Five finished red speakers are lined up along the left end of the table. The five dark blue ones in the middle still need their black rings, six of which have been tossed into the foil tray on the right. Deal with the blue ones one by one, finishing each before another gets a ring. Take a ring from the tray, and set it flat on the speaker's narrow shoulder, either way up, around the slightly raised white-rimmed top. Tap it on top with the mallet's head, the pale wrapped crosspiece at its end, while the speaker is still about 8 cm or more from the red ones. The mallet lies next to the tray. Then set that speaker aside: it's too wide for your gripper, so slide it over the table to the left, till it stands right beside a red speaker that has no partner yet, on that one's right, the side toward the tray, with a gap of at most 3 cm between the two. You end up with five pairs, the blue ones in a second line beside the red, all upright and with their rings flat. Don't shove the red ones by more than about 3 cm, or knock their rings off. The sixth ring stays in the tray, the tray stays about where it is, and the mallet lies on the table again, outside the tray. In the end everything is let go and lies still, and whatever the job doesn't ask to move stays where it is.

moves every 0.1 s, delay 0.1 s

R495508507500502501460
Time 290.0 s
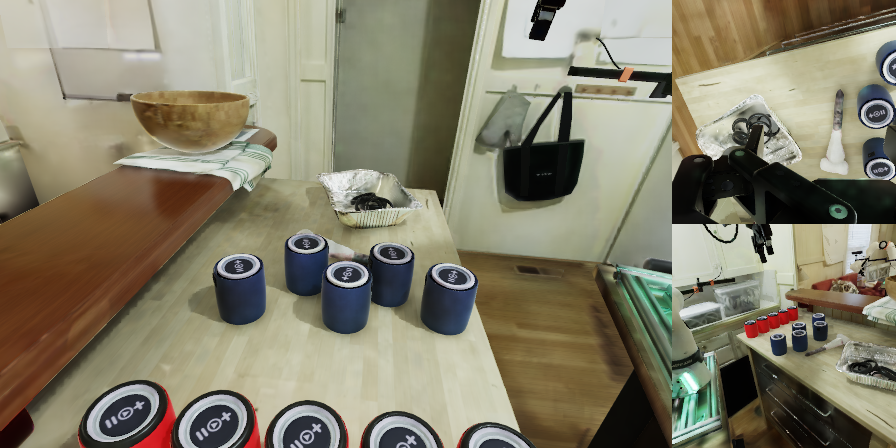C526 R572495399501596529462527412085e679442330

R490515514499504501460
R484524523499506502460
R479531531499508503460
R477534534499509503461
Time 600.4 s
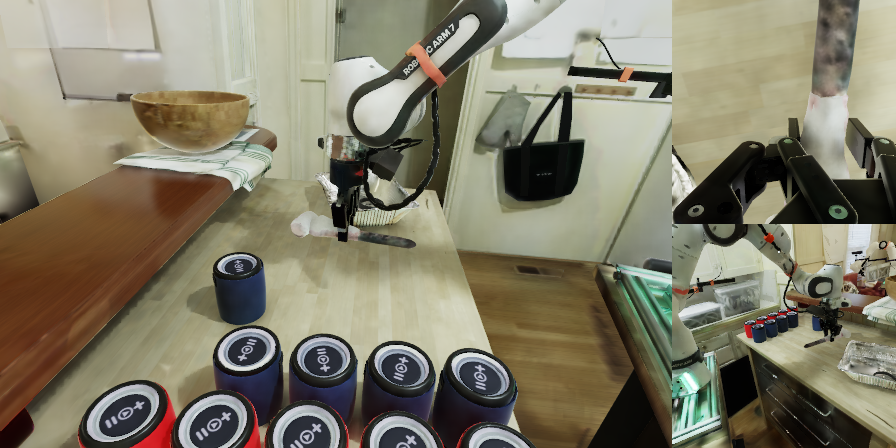C526 R508596423502600497470498405037e597467379

R501520505503497502490
R501516506503497502490
R501513506503497502490
R500511506503497502490
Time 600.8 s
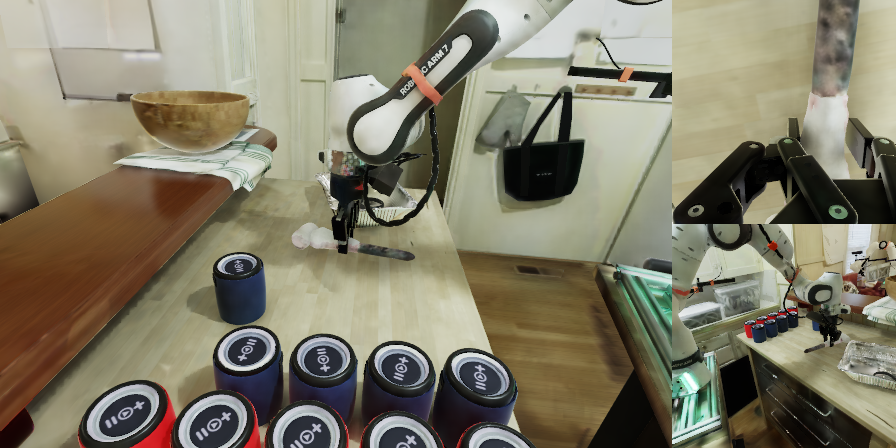C526 R508602423502600497470498405037e595469381

R500510506503497502490
R500510506503497502490
R500510506503497502490
R500508506503497501490
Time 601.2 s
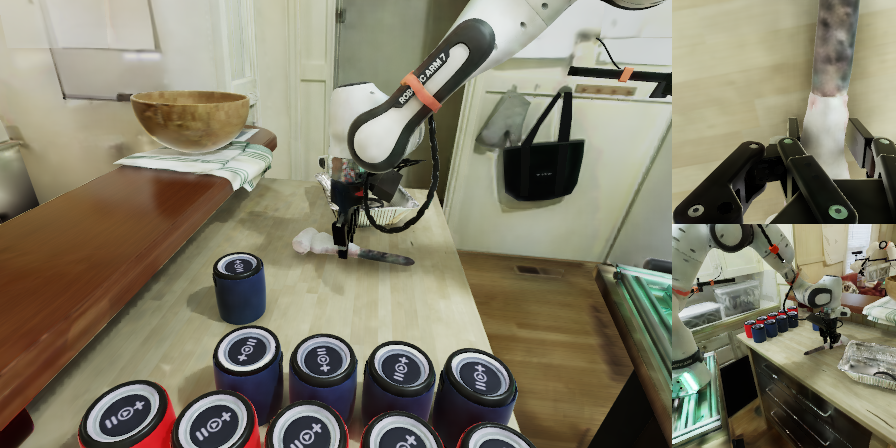C526 R508605423502600497470498405037e594471381

R500505506503497501490
R499502507503497502490
R499502506503497502490
R499502506503497501490
R500502506503497501490
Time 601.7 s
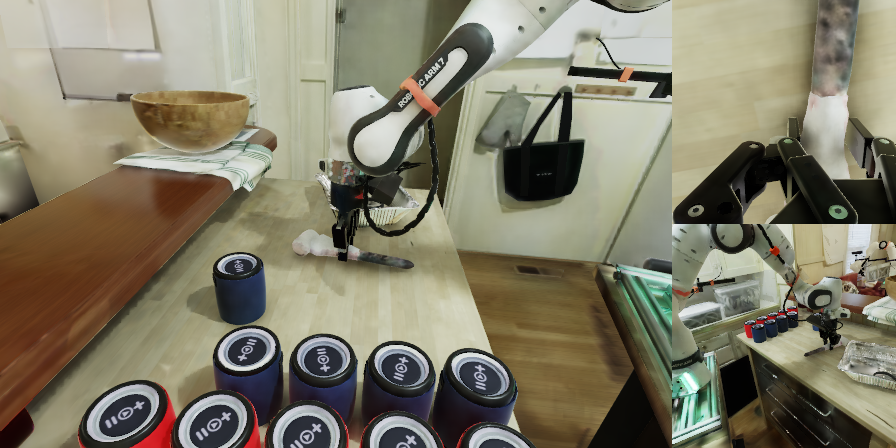C526 R508606423501600497470498405037e594471381

R500501505503497501490
R500501504502498501490
hold
R502499500
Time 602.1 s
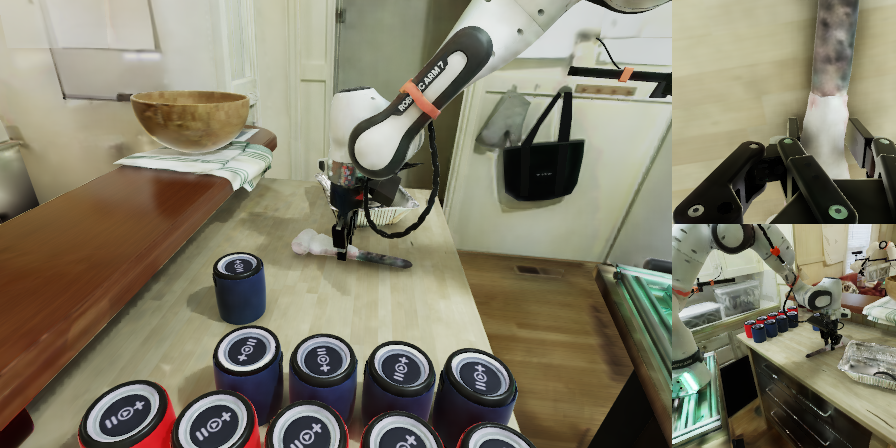C526 R507606424500600499472500404037e593472381

R502499499
R503499498
R503499498
R503499498
R503499498
R503499498
R503499498
R503499498
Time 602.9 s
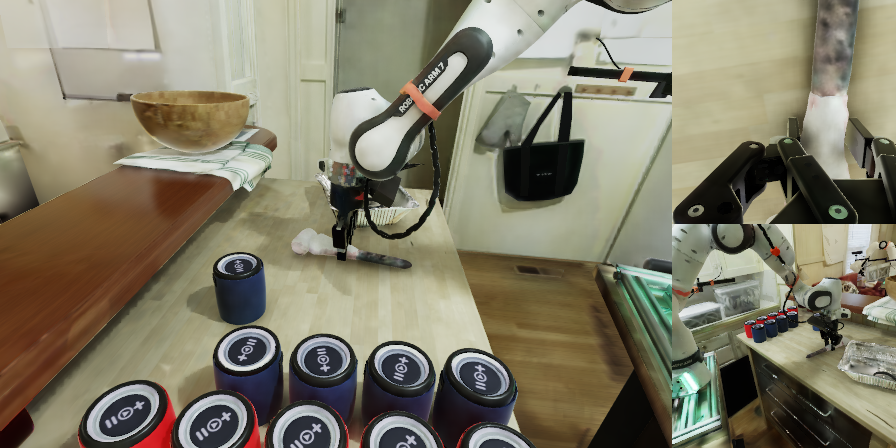C526 R507607425500600500472500404037e593472381

R503499498
R502498498
R502498499
hold
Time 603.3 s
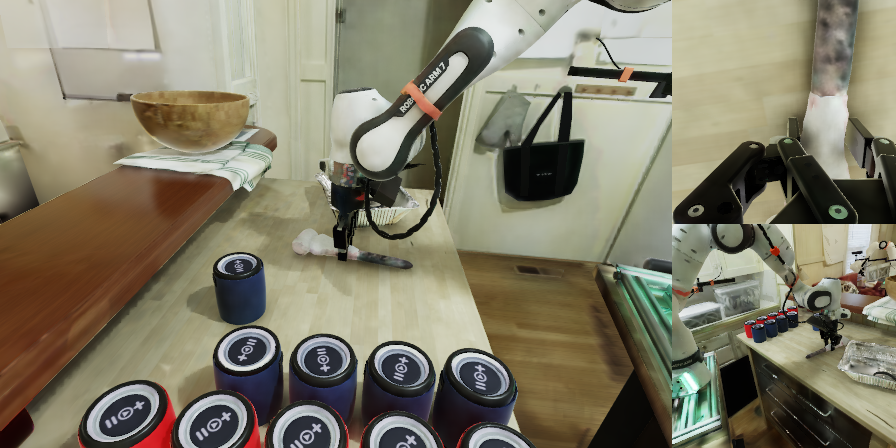C526 R508607424500600500472500404037e593471381

hold
hold
hold
hold
R499499501500500500520
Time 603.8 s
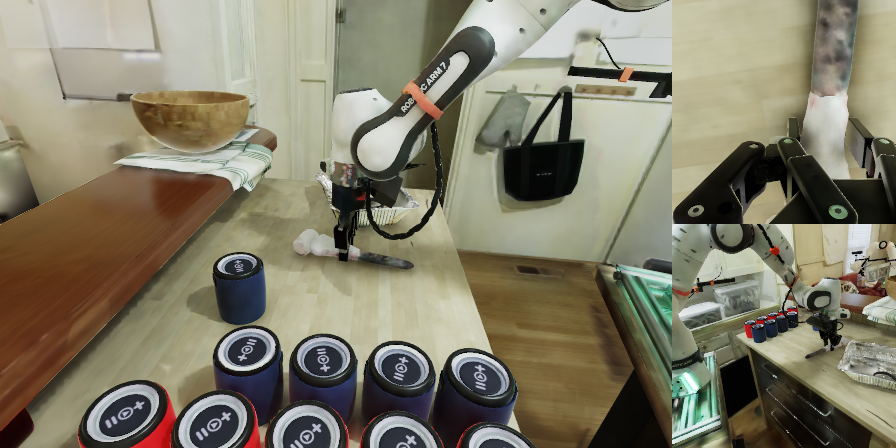C526 R508607424500600500472500404037e594471381

R499499501500500500520
R499499500500500500520
R500500500500500499511
R501503499
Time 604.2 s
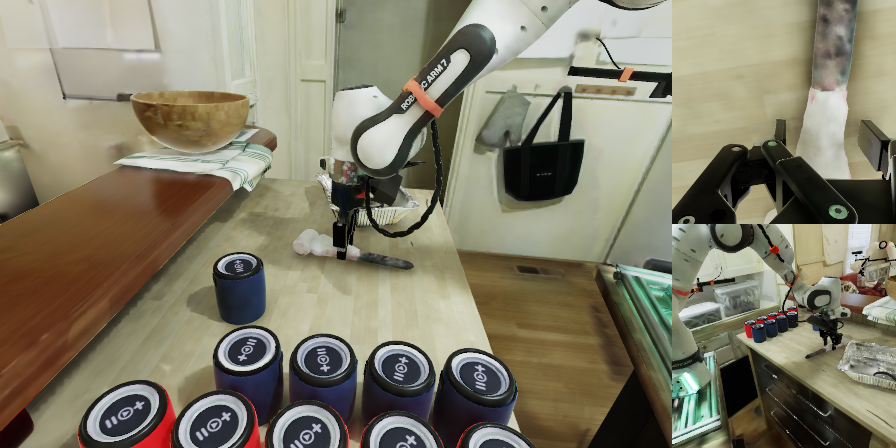C526 R507605424500600500472500404057e594471381

R502505499
R501505499
R500505500
R499504500
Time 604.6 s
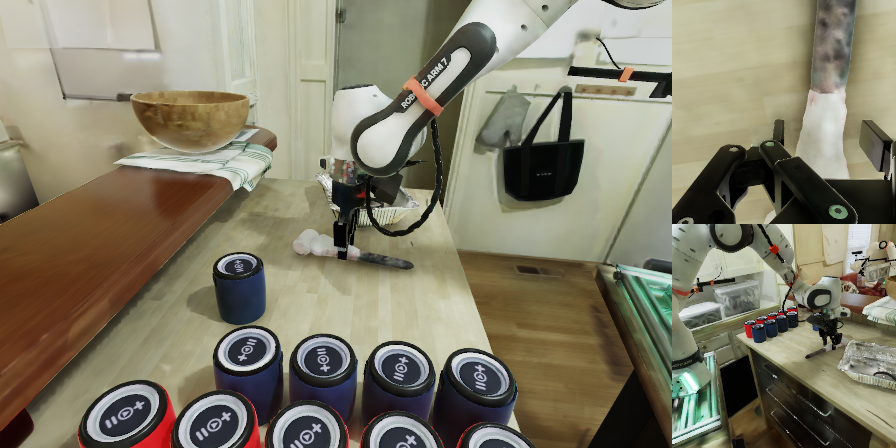C526 R508605424501600500473500404056e594471381

R499504501
R498504501
R498503501
R498490502
R497477502
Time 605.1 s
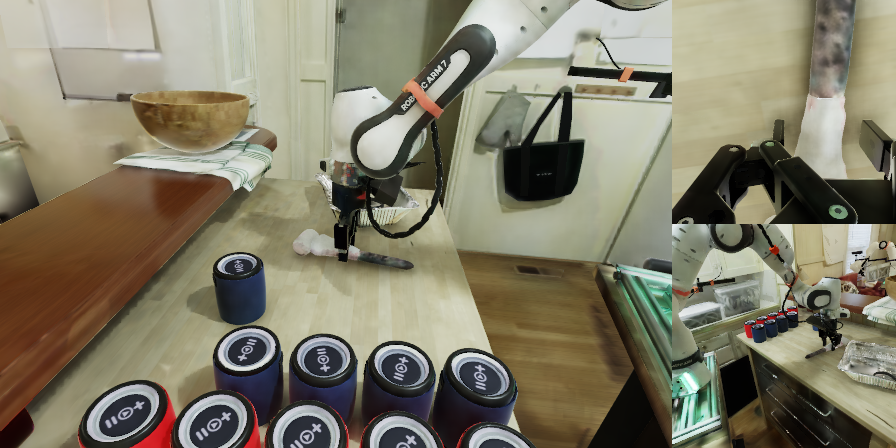C526 R509606424501600499473500404056e594470381

R497454502
R499433501
R501425499499506501466
R502424497497511501466
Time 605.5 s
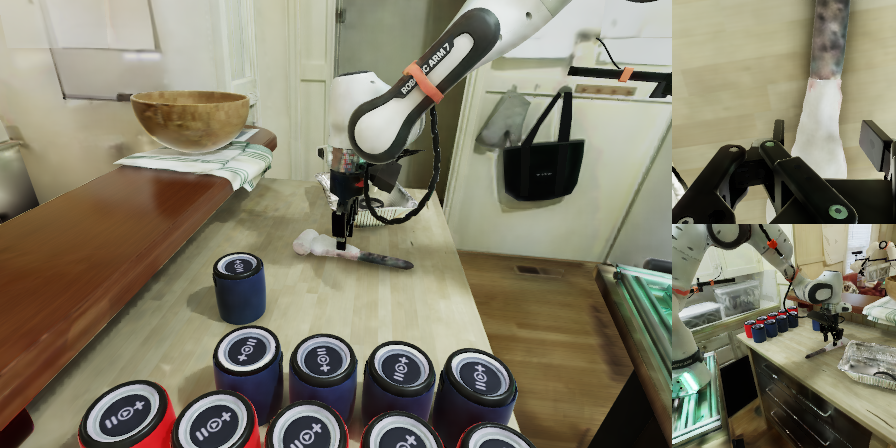C526 R507594425501600501472501404053e597466379

R501436493494518502470
R500448490492522502480
R494462487491525502490
R488470485491526502500
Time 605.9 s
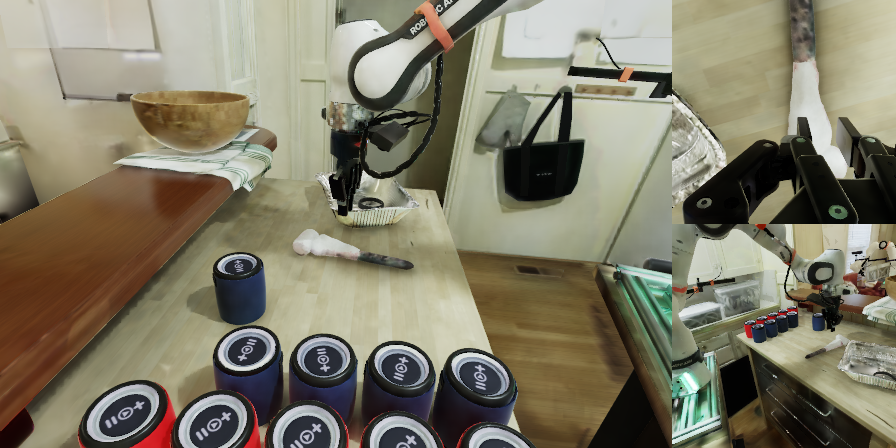C526 R506577424500600496455496411022e601460376

R479479480491527502500
R473484476491527502500
R466489471491527502500
R462494470490527502500
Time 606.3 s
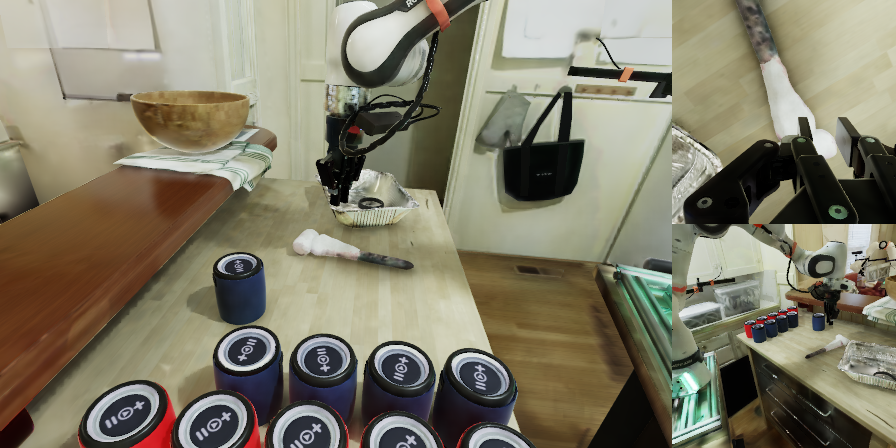C526 R501572418496599490433490426022e601459375

R459498470490527502500
R458501471490527502500
R458501473490527502500
R457500473491528502500
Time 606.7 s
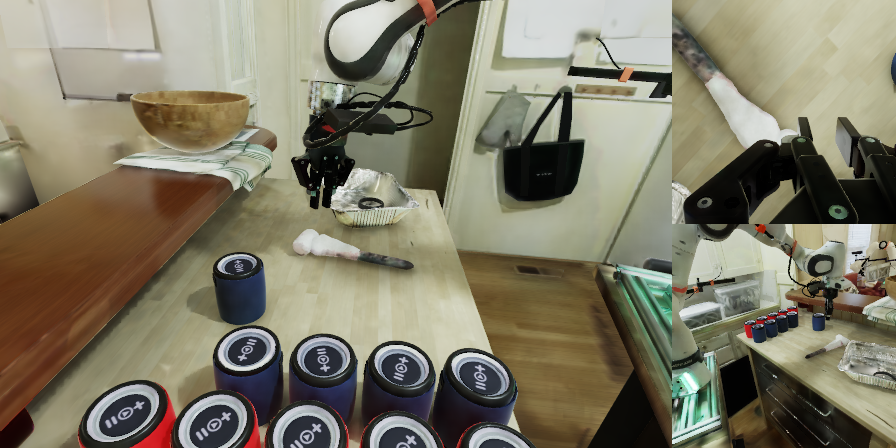C526 R491572409492598484417484447022e598462373

R457499473491528502500
R456499474491528502500
R455499474491528503500
R454500476491528503500
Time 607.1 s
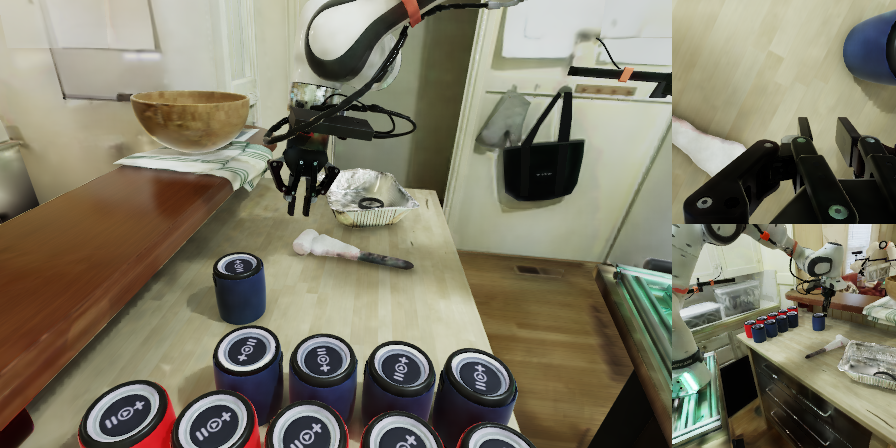C526 R481571400487597479406481472022e594465371

R465500485494520503500
R467502487494519503500
R469503489494519503500
R472502490494518504500
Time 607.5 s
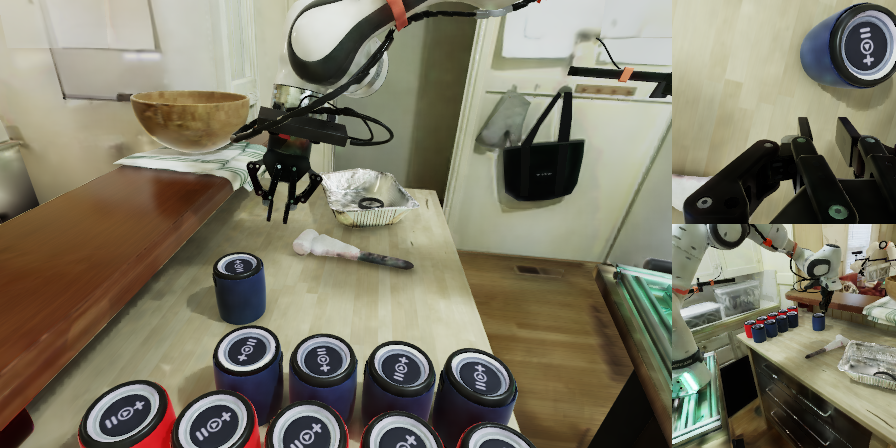C526 R473572395482596477402480491022e590468370

R475506491495518503500
R479509493495517503500
R482510496495516503500
R484509497496514503500
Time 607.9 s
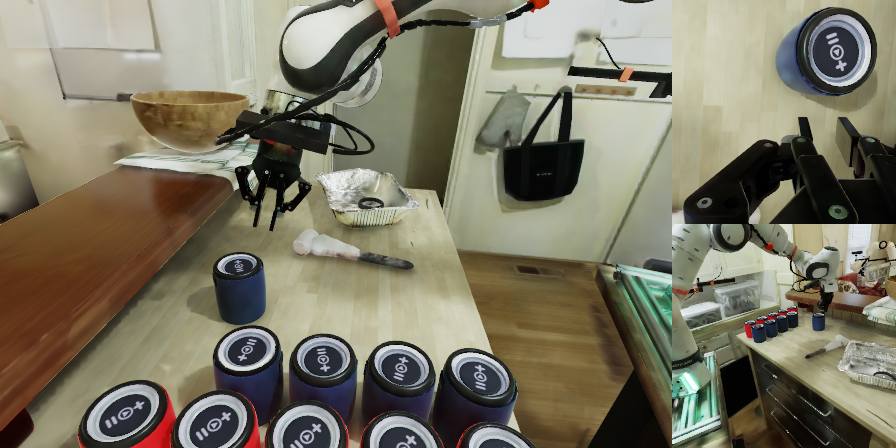C526 R468574391478595477403479507022e588470369

R487507499497511503500
R489506500497509503500
R491506500497509503500
R492507501497509503500
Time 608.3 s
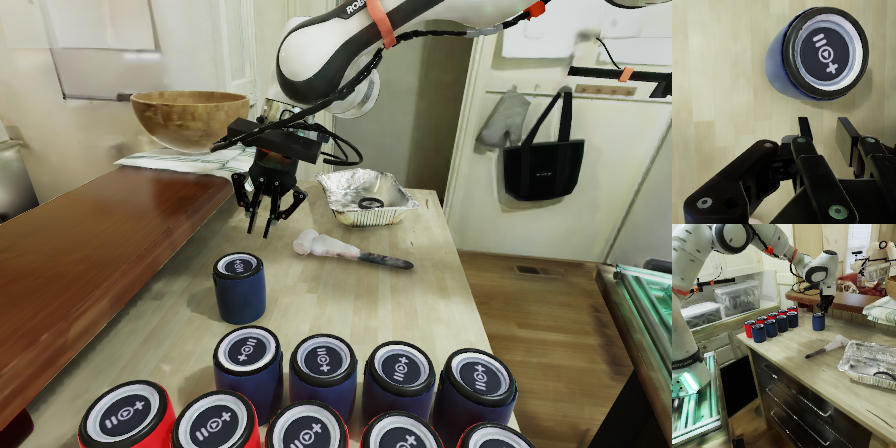C526 R466577391475594477404478515022e587472369

R493508501497509503500
R495506500498507502500
R496503500498505502500
R497500500498504502500
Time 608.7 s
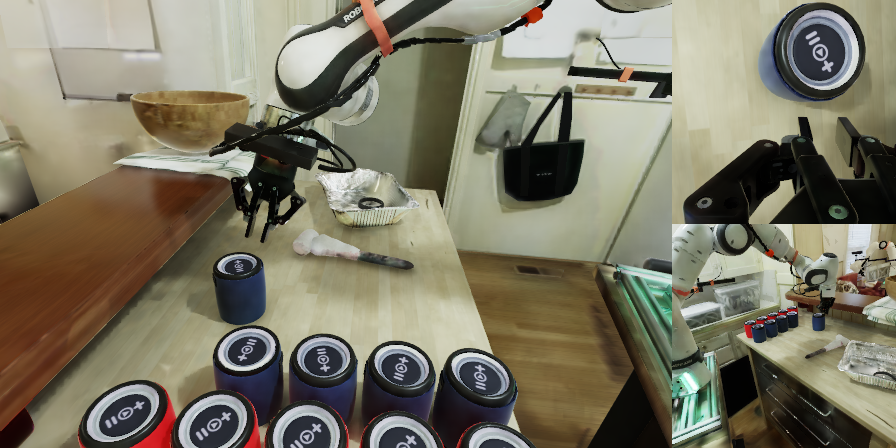C526 R465579391474594477404478520022e587473369

R497499500499503502500
R497499501499503502500
R497499501499503502500
R498499500499502502500
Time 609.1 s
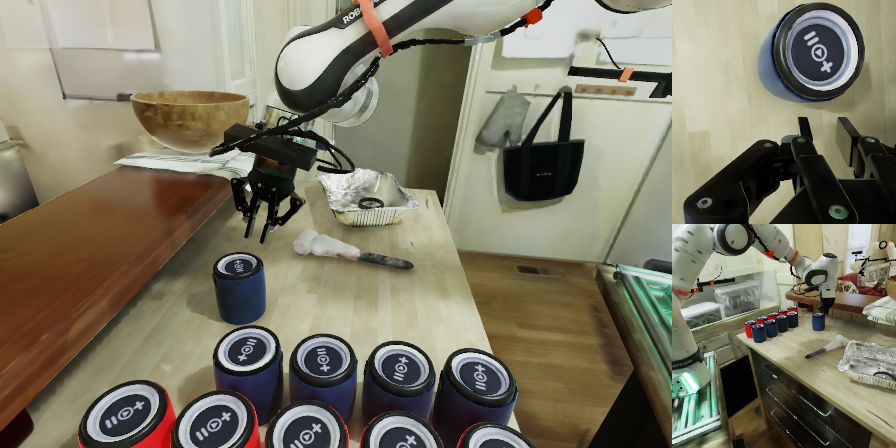C526 R465579391473593477405477521022e586473369

hold
hold
hold
hold
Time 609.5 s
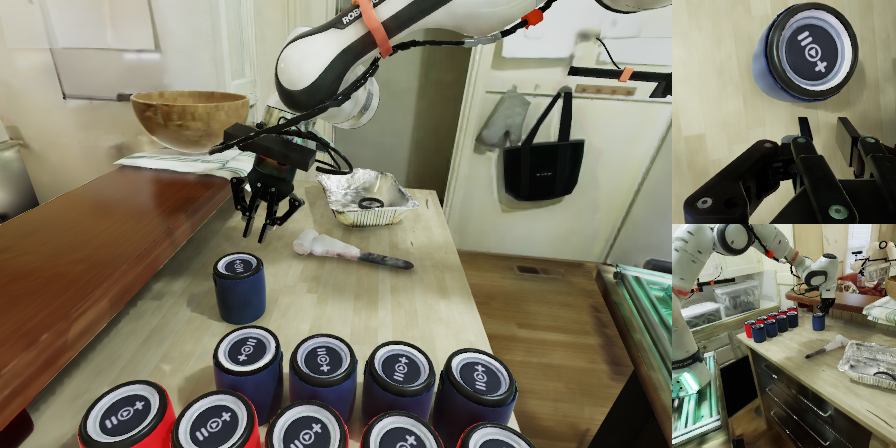C526 R464579391471593476406477523022e586473369

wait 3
R501510500
R500522500
R500536500
R497547501
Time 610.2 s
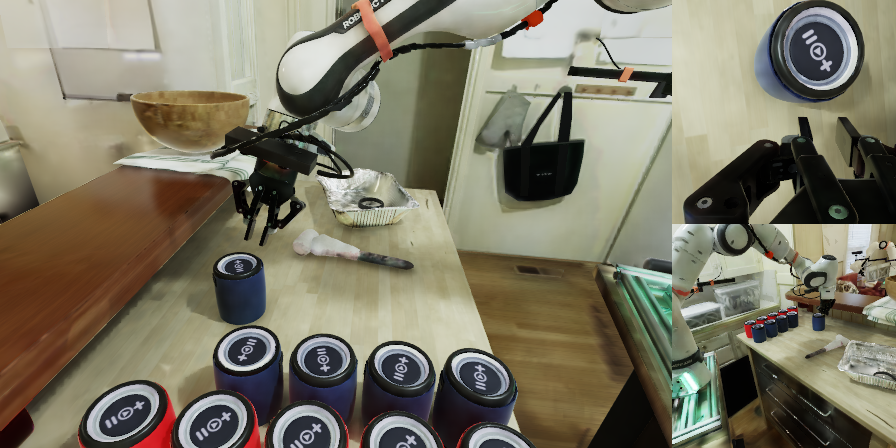C526 R465582391471593477406477524022e586474369

R496541501
R494543501
R492543501
R490534500
